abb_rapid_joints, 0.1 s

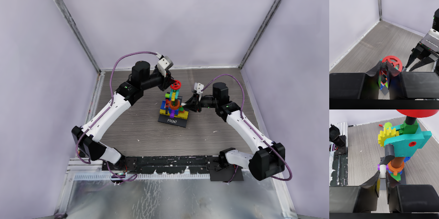R joints 18 67 51 -11 -54 -22, 259 -79 241, 23 94 -26, 97 -24 -2, 14. L joints -38 85 89 -19 19 6, 332 -12 366, 53 -81 -25, -84 -54 -1, 13. Camera -164 11 956, 49 2 -87, -1 -100 -3
T_ROB_R: MoveAbsJ [18.3,66.8,51.0,-11.2,-54.4,-21.9], vmax, fine, tool0;
T_ROB_R: g_MoveTo 13.6;
T_ROB_L: MoveAbsJ [-37.6,84.9,89.2,-19.3,18.9,6.0], vmax, fine, tool0;
T_ROB_L: g_MoveTo 13.2;

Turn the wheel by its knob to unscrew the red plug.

T_ROB_R: MoveAbsJ [17.9,67.5,51.6,-10.6,-54.1,-22.7], vmax, fine, tool0;
T_ROB_R: g_MoveTo 0.0;
T_ROB_L: MoveAbsJ [-41.3,83.1,88.6,-20.0,17.3,4.8], vmax, fine, tool0;
T_ROB_L: g_MoveTo 0.0;
